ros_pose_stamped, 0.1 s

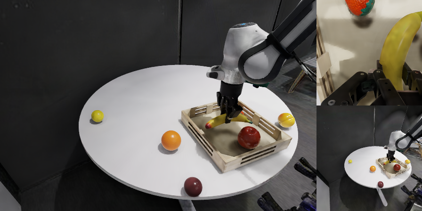R 546 -5 63, -2 -1 -100, -94 34 2, 32. Camera 199 536 531, 69 -45 -56, -56 -82 -3
pose: {position: {x: 0.5461, y: -0.0050, z: 0.0629}, orientation: {x: 0.572, y: -0.820, z: -0.003, w: 0.010}}
gripper: {position: 0.0324}

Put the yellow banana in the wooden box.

pose: {position: {x: 0.5604, y: -0.0070, z: 0.0449}, orientation: {x: 0.590, y: -0.808, z: -0.002, w: 0.001}}
gripper: {position: 0.0000}
